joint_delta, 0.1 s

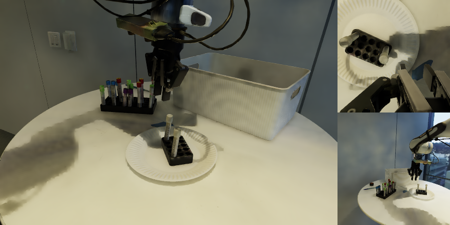R joints -4 -16 -14 -129 0 112 10, 436 -134 137, -2 9 -100, 47 88 7, 30. Camera -57 -355 346, 83 34 -44, 39 -92 3

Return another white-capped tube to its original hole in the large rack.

R487483478486493489445499
